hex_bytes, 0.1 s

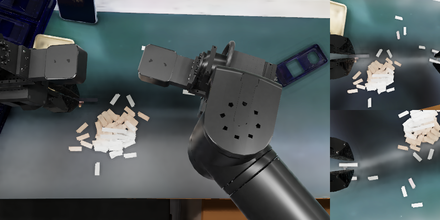R 122 823 150, 0 100 1, 29 -1 96, 17. L -118 816 170, 41 91 -3, -4 -1 -100, 5. Camera 850, 5 98 18, 100 -5 0

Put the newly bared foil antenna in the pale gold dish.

800800800800800800CE47F680A80D800800800FFF
